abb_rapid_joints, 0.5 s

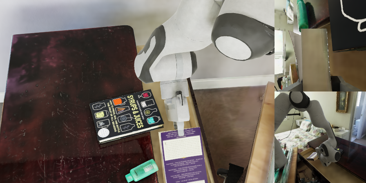R joints 6 45 -20 -124 53 103 -43, 370 11 20, -42 74 -53, 26 -46 -85, 24. Camera 292 556 978, 22 -54 -81, -93 -38 0
MoveAbsJ [6.2,44.8,-19.5,-124.1,53.2,103.4,-43.0], vmax, fine, tool0;
g_MoveTo 24.2;

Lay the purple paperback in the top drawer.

MoveAbsJ [5.7,47.0,-19.0,-122.9,54.0,104.0,-43.9], vmax, fine, tool0;
g_MoveTo 0.0;
